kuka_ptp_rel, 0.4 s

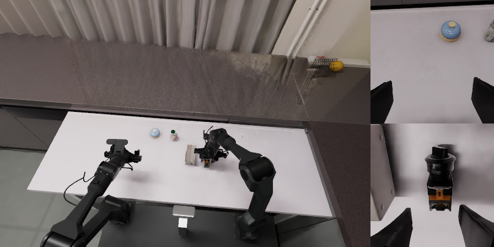R joints 26 105 -69 9 60 25, 277 -100 65, -11 11 -99, -2 -99 -11, 47. L joints -14 48 -28 11 31 -15, 234 279 179, 71 -2 -70, -4 -100 -2, 84. Camera -164 -8 1015, 57 4 -82, 9 -100 2

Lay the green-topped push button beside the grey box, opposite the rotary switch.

R: PTP_REL {A1 -3.47, A2 -26.00, A3 18.32, A4 -4.38, A5 -14.29, A6 -12.13}
R: GRIP(47.5)
L: PTP_REL {A1 -4.72, A2 25.43, A3 -2.64, A4 7.18, A5 -27.12, A6 -3.40}
L: GRIP(72.6)
